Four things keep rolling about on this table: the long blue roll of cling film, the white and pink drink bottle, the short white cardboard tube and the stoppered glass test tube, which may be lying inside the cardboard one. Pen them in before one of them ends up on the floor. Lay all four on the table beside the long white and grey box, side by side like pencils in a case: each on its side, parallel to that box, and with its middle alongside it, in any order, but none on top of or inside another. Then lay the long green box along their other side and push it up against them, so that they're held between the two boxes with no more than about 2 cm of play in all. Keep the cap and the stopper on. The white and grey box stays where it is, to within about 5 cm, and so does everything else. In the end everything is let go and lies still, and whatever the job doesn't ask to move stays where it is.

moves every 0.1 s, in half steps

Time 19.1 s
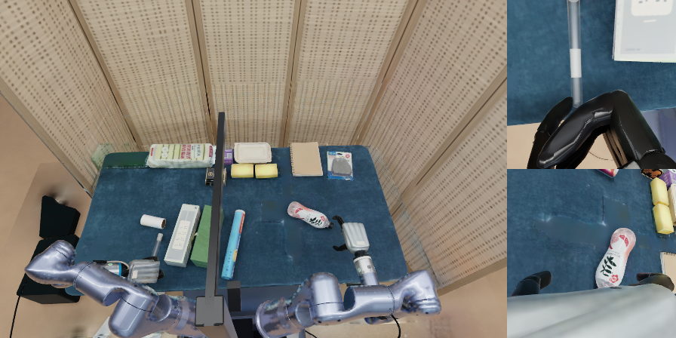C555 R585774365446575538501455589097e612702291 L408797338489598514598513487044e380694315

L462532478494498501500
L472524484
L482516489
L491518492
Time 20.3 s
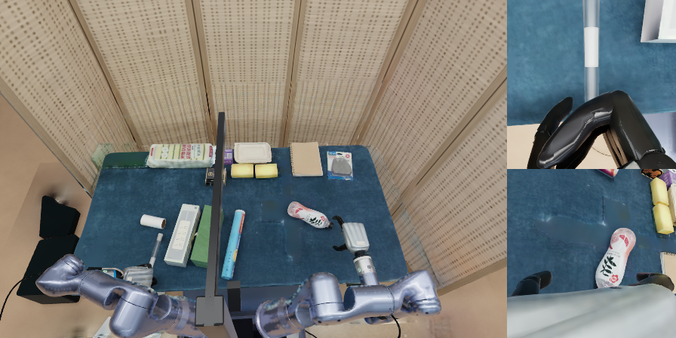C555 R585774365446575538501455589097e612702291 L400808335487599511598514487044e380708312

hold
hold
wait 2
L500504500
L500508500
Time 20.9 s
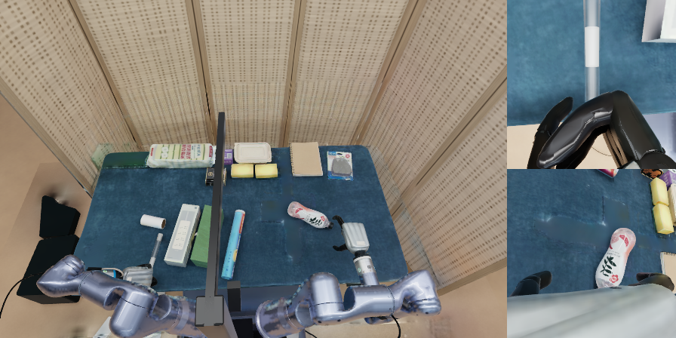C555 R585774365446575538501455589097e612702291 L400808335487599511598514487044e380709311

L500512500
L499514498
L500508500
L500508500
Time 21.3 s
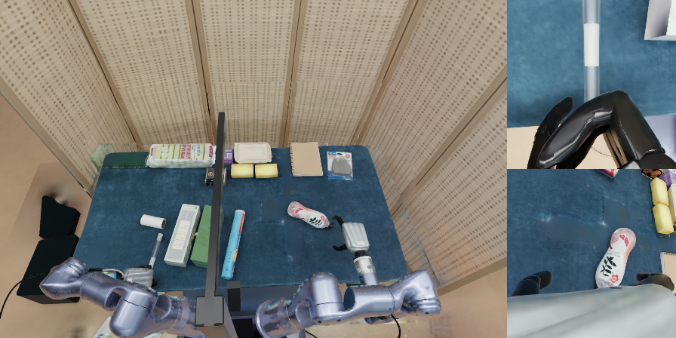C555 R585774365446575538501455589097e612702291 L400810335487599510598514487044e381712310

L498512501
L500510500
L501508502
L499510503
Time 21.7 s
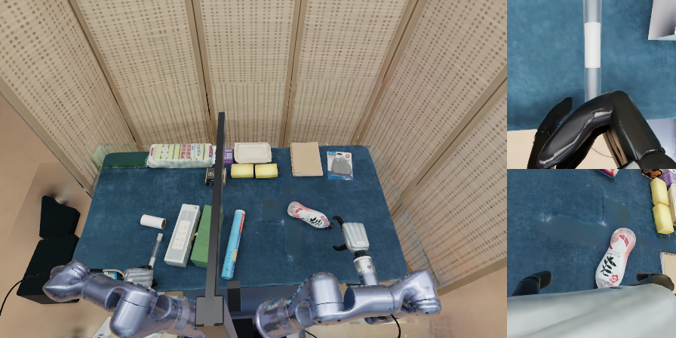C555 R585774365446575538501455589097e612702291 L399813335487599510598514487044e382715310

L500508500
L502508499
L500508500
L501508502
